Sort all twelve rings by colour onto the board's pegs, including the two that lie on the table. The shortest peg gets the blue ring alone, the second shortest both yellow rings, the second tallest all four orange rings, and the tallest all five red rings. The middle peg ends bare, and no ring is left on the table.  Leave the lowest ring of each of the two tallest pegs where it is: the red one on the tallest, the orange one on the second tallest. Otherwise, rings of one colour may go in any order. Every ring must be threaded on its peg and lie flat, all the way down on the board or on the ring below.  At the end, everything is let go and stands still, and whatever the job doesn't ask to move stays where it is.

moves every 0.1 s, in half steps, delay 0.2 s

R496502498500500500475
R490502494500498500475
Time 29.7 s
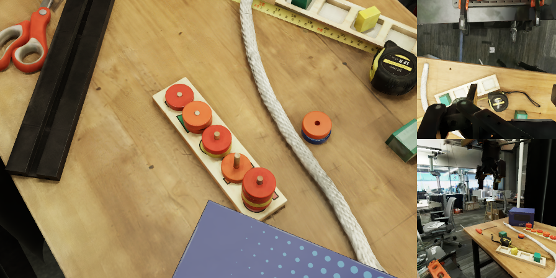C562 R587570372513599510566499425082e666476444

R480506488500498500479
R470506483500496500487
R452512473498490500500
R437516465498484500500
R421522459498478500500
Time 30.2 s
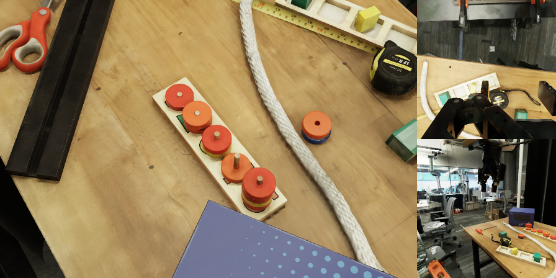C562 R586570371513599509566498425057e664475443

R411526454498474500500
R411528454498474500500
R409530454500474500500
R409532452500474502500
R407532450500472502500
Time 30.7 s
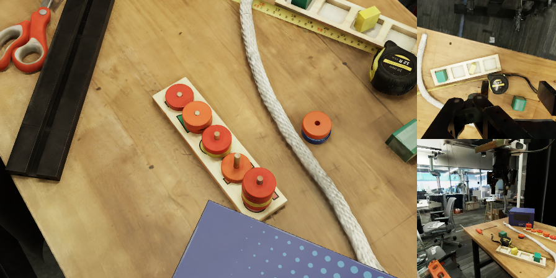C562 R574574363511599508575497434057e654473434

R427526463500478502500
R425528463500478500500
R421528461498478502500
R413532456498474502500
R429526465498480502500
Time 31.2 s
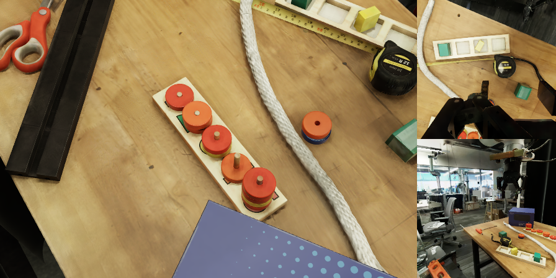C562 R560580356509599508583497444057e642472424

R429530463500480500500
R425534459498478500500
R417536455498476502500
R431530463498480500500
R429534461498480500500
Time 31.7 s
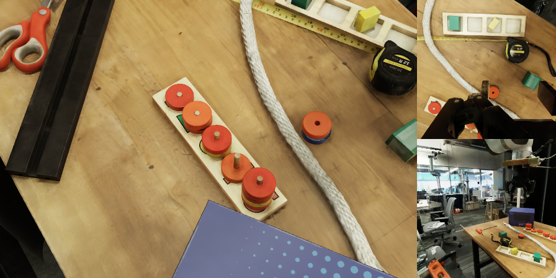C562 R548585349506600507589498455057e632475415

R425538459496478500500
R417540453496476500500
R431534463496480500500
R427538461496480500500
R425542459494478500500
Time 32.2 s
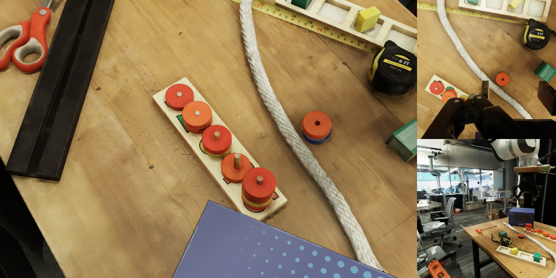C562 R536591342504600507594498467057e622479406

R419546455494474500500
R433538463494478500500
R431544461494476500500
R429546457494474500500
R423550451494470500500
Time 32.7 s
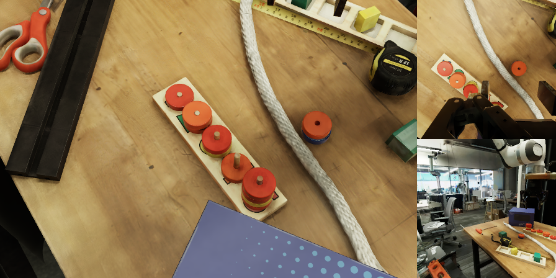C562 R525598336502600505598499480057e613486399

R441540461494478498500
R443544463494476498500
R447544465494474500500
R447542467492474500500
R458534473494480500500
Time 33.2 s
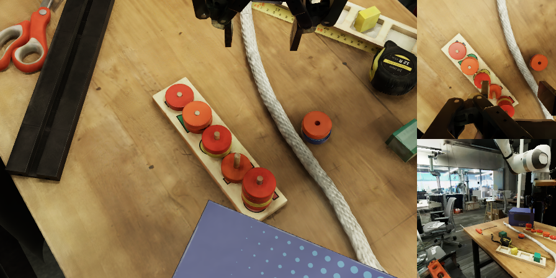C562 R515605330500600504600500493057e605493393

R464532477494486498500
R470530481496490498500
R474528482496492498500
R478524486496494498500
R482524488496496498500
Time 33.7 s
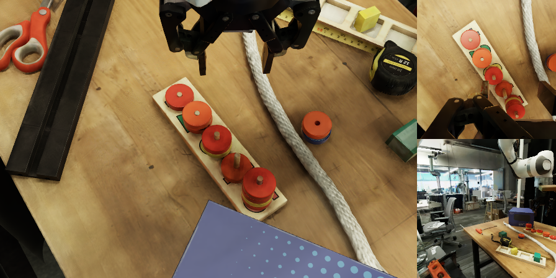C562 R508611326499600502600500505057e599500390

R484522490496496498500
R486522492496496498500
R490522492496496498500
R494520492496496498500
R496516492496496498500
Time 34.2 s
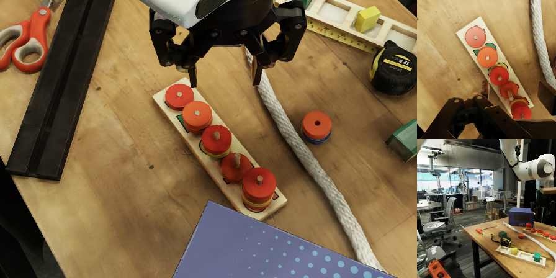C562 R506614325500600502600500506057e597503389

R496512494
R496508496
R494506496
R494504496
R496504498
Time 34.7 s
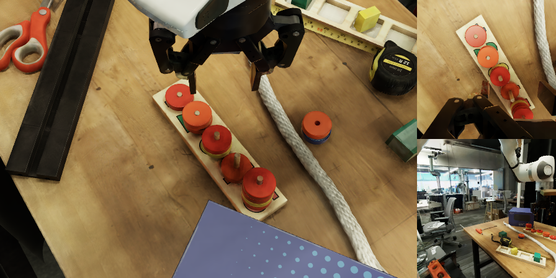C562 R506616325500600502600500507057e596504389

R498504498
hold
hold
hold
hold
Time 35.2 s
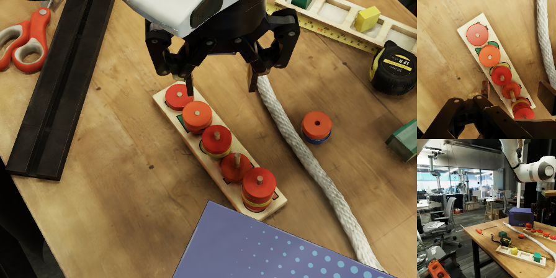C562 R505617324500600500600500508057e595505389

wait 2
R498504502
R496508504
R490516506
R486524508
R476540512500498502500
R470552513500496502500
R470562513
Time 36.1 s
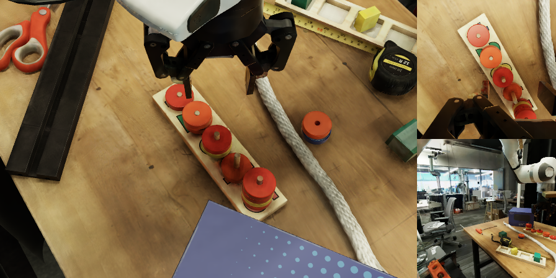C562 R505619325500600500600500508057e594506389

R472564512
R476558508
R482540504
R488532500
R490524500
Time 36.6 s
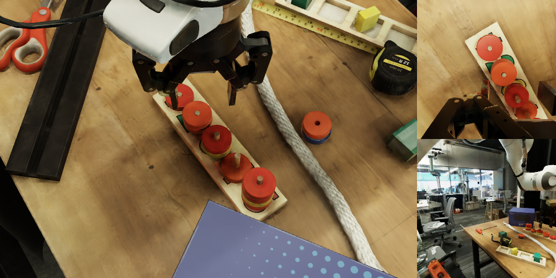C562 R501628328500600500600500509057e590511388

R492522500
R494520500
R496520500
R496520500
R496518500
